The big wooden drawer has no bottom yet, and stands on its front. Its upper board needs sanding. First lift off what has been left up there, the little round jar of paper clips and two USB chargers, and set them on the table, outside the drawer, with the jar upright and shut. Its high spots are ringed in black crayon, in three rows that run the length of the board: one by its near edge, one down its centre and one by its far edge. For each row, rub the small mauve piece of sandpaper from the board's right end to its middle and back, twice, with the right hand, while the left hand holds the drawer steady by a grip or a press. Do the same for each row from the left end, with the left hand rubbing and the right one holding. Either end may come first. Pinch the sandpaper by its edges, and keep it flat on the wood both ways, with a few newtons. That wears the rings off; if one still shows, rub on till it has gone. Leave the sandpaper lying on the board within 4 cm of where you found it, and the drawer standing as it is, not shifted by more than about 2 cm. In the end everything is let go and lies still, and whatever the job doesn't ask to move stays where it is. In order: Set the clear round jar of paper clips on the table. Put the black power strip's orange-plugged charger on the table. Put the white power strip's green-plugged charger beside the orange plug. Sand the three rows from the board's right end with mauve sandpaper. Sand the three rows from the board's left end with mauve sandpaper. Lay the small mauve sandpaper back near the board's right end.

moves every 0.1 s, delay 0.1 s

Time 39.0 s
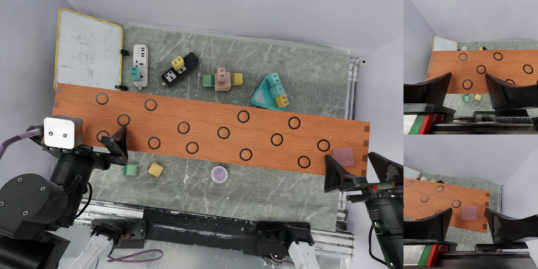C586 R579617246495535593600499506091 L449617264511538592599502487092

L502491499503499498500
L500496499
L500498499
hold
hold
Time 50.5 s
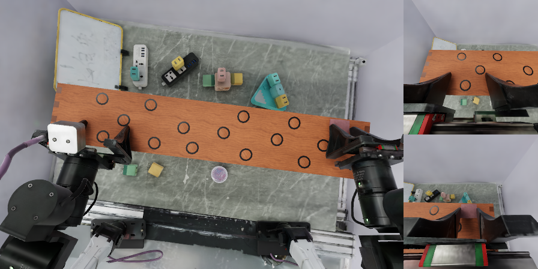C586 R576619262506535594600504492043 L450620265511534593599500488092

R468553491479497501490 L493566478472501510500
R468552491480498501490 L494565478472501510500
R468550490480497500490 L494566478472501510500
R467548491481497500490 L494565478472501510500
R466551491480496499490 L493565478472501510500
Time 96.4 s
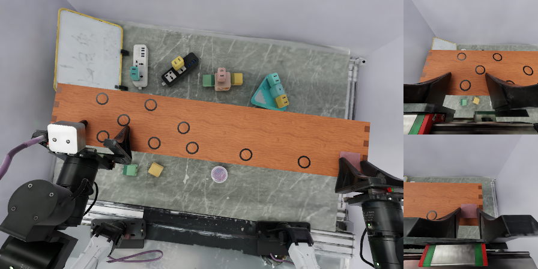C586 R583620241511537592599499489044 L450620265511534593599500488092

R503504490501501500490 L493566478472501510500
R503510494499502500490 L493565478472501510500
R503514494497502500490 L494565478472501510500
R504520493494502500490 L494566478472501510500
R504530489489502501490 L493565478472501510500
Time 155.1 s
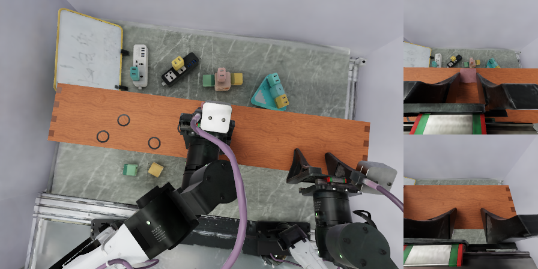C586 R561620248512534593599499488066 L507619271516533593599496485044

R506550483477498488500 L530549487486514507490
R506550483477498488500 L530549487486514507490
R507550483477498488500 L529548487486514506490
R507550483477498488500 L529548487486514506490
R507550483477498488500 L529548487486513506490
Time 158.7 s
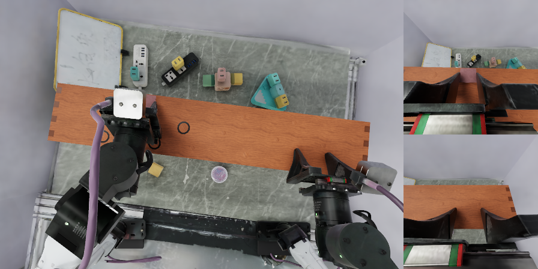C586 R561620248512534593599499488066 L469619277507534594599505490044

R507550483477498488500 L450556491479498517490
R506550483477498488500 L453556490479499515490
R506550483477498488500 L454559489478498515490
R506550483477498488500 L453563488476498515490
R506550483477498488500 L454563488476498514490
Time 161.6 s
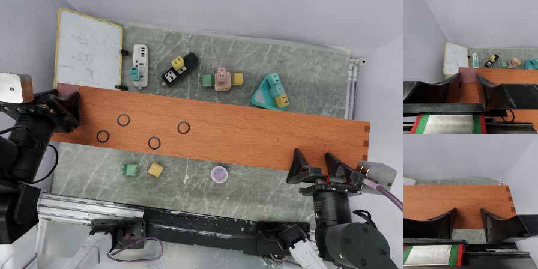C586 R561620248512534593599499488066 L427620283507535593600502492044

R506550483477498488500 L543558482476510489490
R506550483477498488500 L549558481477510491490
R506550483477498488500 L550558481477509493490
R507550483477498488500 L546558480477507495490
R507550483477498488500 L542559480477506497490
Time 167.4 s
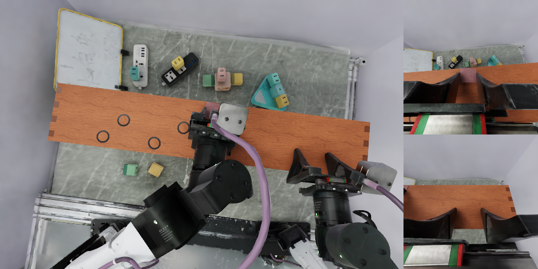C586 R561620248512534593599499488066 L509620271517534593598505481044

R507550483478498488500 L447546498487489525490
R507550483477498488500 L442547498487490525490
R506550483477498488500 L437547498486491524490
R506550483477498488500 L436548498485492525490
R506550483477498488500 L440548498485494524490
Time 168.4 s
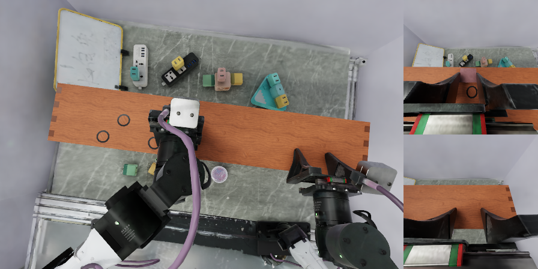C586 R561620248512534593599499488066 L489620274507534594599506490044

R507550483477498488500 L451551495483498520490
R507550483477498488500 L451551495482498519490
R506550483477498488500 L453552494482499519490
R506550483477498488500 L455552494482499518490
R506550483477498488500 L455553492482500517490
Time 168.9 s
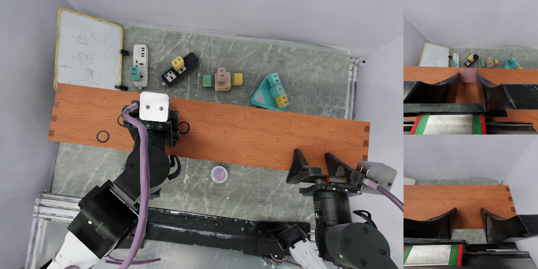C586 R561620248512534593599499488066 L477620276505535594599507492044

R507550483477498488500 L456553492481500517490
R507550483477498488500 L456554492481500516490
R506550483477498488500 L457554492480500516490
R506550483477498488500 L457555492480500515490
R506550483477498488500 L452555491480499516490
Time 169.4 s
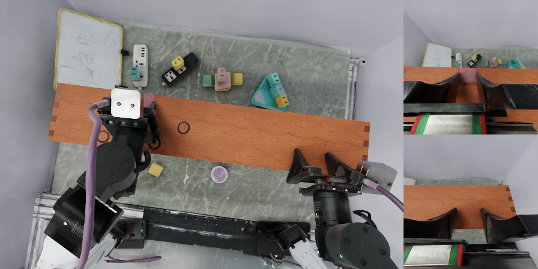C586 R561620248512534593599499488066 L468620277507535593599505491044

R507550483477498488500 L452556491480498516490
R506550483477498488500 L456556490479499514490
R506550483477498488500 L458556490479500514490
R506550483477498488500 L459557490479500512490
R507550483477498488500 L460557489479500511490
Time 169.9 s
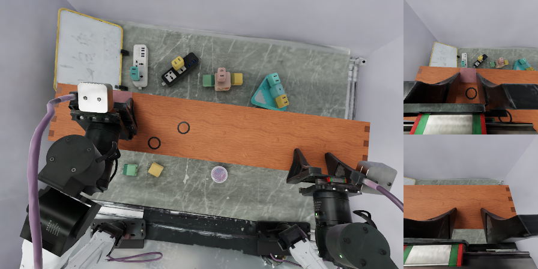C586 R561620248512534593599499488066 L455620279505535594600505493044

R507550483477498488500 L461557489478500511490
R506550483477498488500 L462557490478500510490
R506550483477498488500 L462558490478500510490
R506550483477498488500 L462558489478500508490
R507550483477498488500 L462558488478500508490
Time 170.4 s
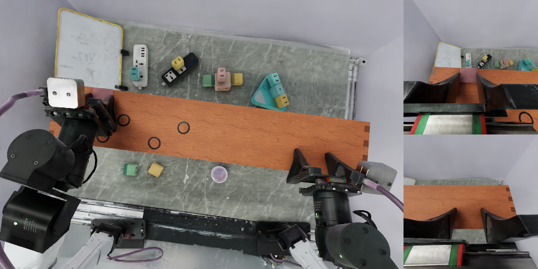C586 R561620248512534593599499488066 L445620281506535593600504492044

R507550483477498488500 L461558489478499507490
R507550483477498488500 L459558489478499507490
R506550483477498488500 L459558489478499507490
R506550483477498488500 L461558488478499506490
R506550483477498488500 L463558488479499505490
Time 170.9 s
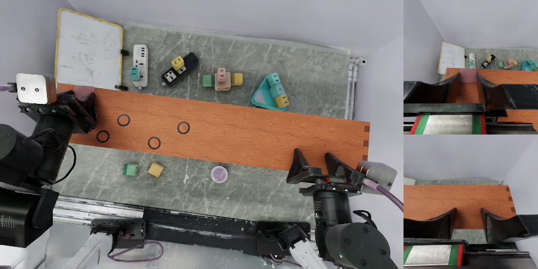C586 R561620248512534593599499488066 L434620283506536593600504493044

R506550483477498488500 L464558488479499504490
R506550483477498488500 L473558488479500504490
R506550483477498488500 L481557488478499505490
R507550483477498488500 L486557487478499505490
R507550483477498488500 L488557488478499505490
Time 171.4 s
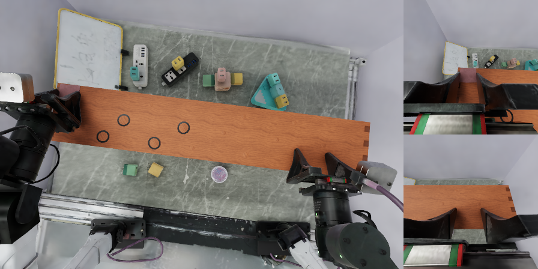C586 R561620248512534593599499488066 L428620283507535593600503492044

R507550483477498488500 L488557487478499505490
R506550483477498488500 L488557487478498505490
R506550483477498488500 L488557488478498505490
R506550483477498488500 L487557488478498505490
R507550483477498488500 L499525493490502501490
R507550483477498488500 L510492498501506496490
R506550483477498488500 L509493486499506496490
R506550483477498488500 L506495475497506497490
R506550483477498488500 L500495469500504498490
R507550483477498488500 L496493465502502498490
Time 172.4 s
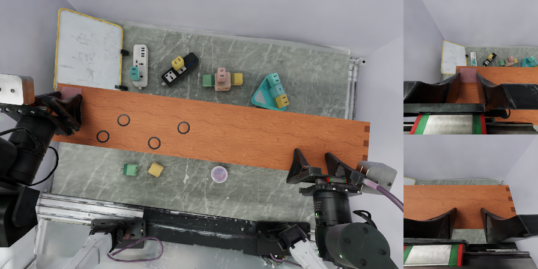C586 R561620248512534593599499488066 L429619280510538592599501488044

R506550483477498488500 L496498471503501499490
R506550483477498488500 L498506481
R506550483477498488500 L503517492497502499490
R507550483477498488500 L505522498495502499490
R507550483477498488500 L505524499494502499490
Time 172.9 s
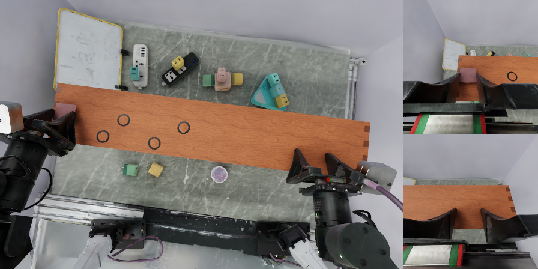C586 R561620248512534593599499488066 L427618272510536593599500489044

R506550483477498488500 L505528498492502499490
R506550483477498488500 L503536495488501499490
R506550483477498488500 L503547492483501499490
R507550483477498488500 L503552490481501499490
R507550483477498488500 L503556489479501499490
R506550483477498488500 L503556489479501498490
R506550483477498488500 L503556489479501498490
R506550483477498488500 L503555489480501498490
R507550483477498488500 L503555489480501499490
R507550483477498488500 L503554489480501499490
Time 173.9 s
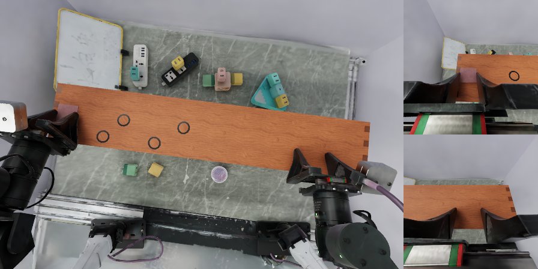C586 R561620248512534593599499488066 L427620272510536593599500489044

R506550483477498488500 L503554490479501499490
R506550483477498488500 L503554490479501498490
R506550483477498488500 L503554490479501498490
R507550483477498488500 L513554488479503495490
R506550483477498488500 L522553486478506492490
R506550483477498488500 L530554485478506492490
R506550483477498488500 L536554485478507492490
R507550483477498488500 L542555484478507493490
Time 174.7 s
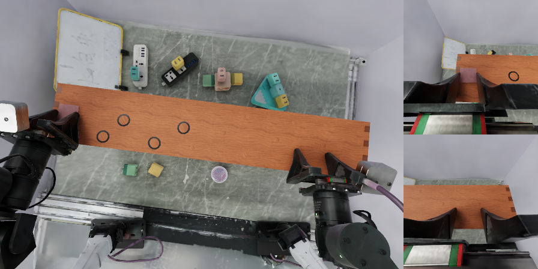C586 R561620248512534593599499488066 L430620272511536593599500488044

R507550483477498488500 L541555483478506494490
R507550483477498488500 L539555483478505496490
R506550483477498488500 L537555483479504497490
R506550483477498488500 L537555483479503498490
R506550483477498488500 L535554483479503499490
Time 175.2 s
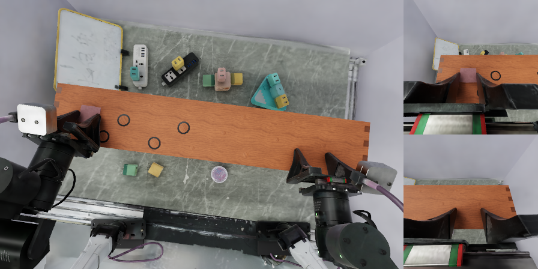C586 R561620248512534593599499488066 L442620270515536592599499485044

R506550483477498488500 L536557483478503500490
R506550483477498488500 L535558483478503501490
R507550483477498488500 L536562482476503502490
R507550483477498488500 L536564481476504502490
R507550483477498488500 L534562482476504503490
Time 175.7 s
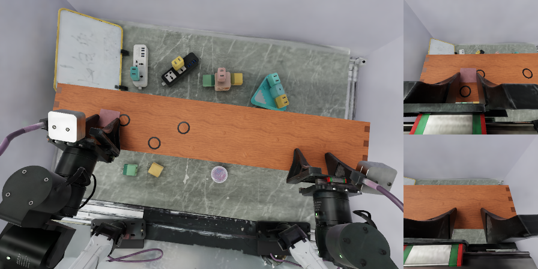C586 R561620248512534593599499488066 L452620268515535592599499485044

R506550483477498488500 L534562482476504503490
R506550483477498488500 L538562483476506504490
R506550483477498488500 L536562482477506505490
R506550483477498488500 L536563482477507506490
R507550483477498488500 L536563482477507506490
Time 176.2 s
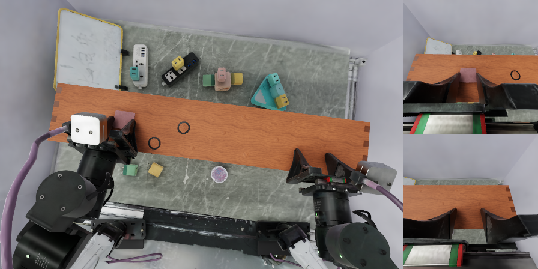C586 R561620248512534593599499488066 L460619267513534593599498487044

R507550483477498488500 L538560483478507506490
R507550483477498488500 L539557484479507505490
R506550483477498488500 L538552486482506504490
R506550483477498488500 L535545487484505504490
R506550483477498488500 L536544487485504504490
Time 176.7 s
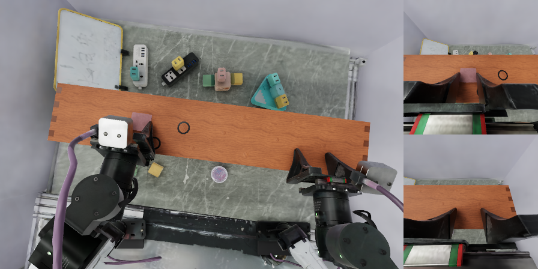C586 R561620248512534593599499488066 L469620266513534593599499486044

R506550483477498488500 L538544487485505503490
R506550483477498488500 L537544487485504504490
R506550483477498488500 L537546488485505504490
R507550483477498488500 L539548487485505504490
R507550483477498488500 L539549486484506505490
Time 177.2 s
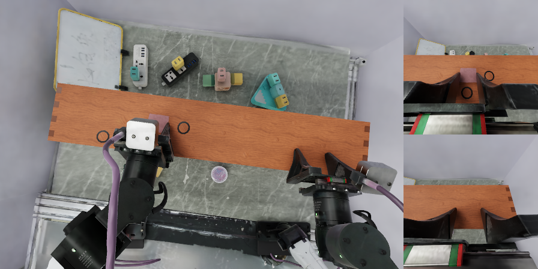C586 R561620248512534593599499488066 L479620265512534593599500487044

R507550483477498488500 L541553485483507506490
R506550483477498488500 L544558483482508507490
R506550483477498488500 L542557483482507507490
R506550483477498488500 L540555483483507508490
R506550483477498488500 L539555484483508508490
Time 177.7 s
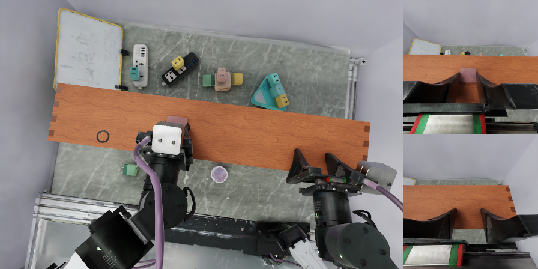C586 R561620248512534593599499488066 L490619264513533593599497487044

R507550483477498488500 L537555484484508509490
R507550483477498488500 L537555483484508509490
R507550483477498488500 L539555483484509509490
R506550483477498488500 L540553484484509509490
R506550483477498488500 L540551484485508508490
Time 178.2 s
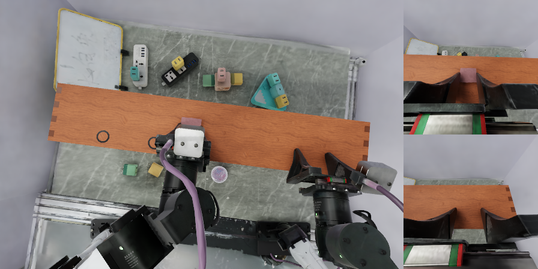C586 R561620248512534593599499488066 L497619263512533594599498488044

R506550483477498488500 L539547485486508506490
R506550483477498488500 L535542486488506505490
R506550483477498488500 L533541487488506505490
R507550483477498488500 L536540487489506505490
R507550483477498488500 L537541487489507506490
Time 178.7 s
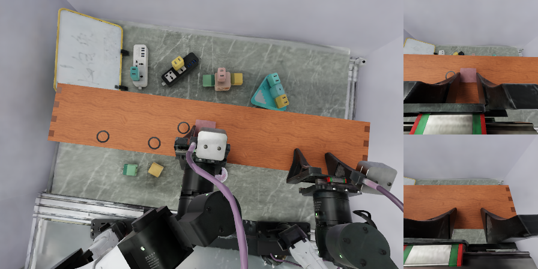C586 R561620248512534593599499488066 L505620261512533594599498488044

R507550483477498488500 L537541488489508506490
R506550483477498488500 L530541488488508506490
R506550483477498488500 L524541489488508506490
R506550483477498488500 L519541489488507506490
R506550483477498488500 L518541489489507506490
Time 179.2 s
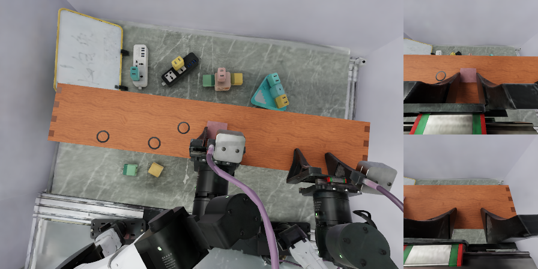C586 R561620248512534593599499488066 L510620261513533593599498487044

R506550483477498488500 L518541489489507506490
R506550483477498488500 L518541489489507506490
R507550483477498488500 L518541489489507506490
R507550483477498488500 L518541489489507506490
R507550483477498488500 L496541494489502519490
R506550483477498488500 L473541498490497533490
R506550483477498488500 L465540499490496533490
R506550483477498488500 L458540499490497530490
R506550483477498488500 L450543497488497530490
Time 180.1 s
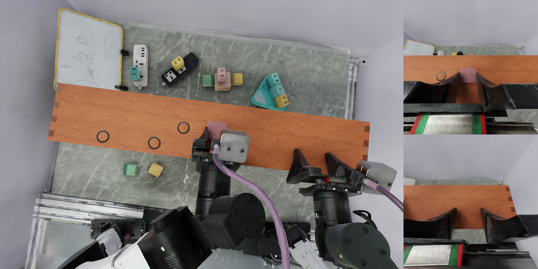C586 R561620248512534593599499488066 L510620261512533594599502487044

R506550483477498488500 L440547497486497531490
R507550483477498488500 L435550497484497532490
R507550483477498488500 L437553496483497531490
R507550483477498488500 L444553495483499529490
R506550483477498488500 L449554494483500528490
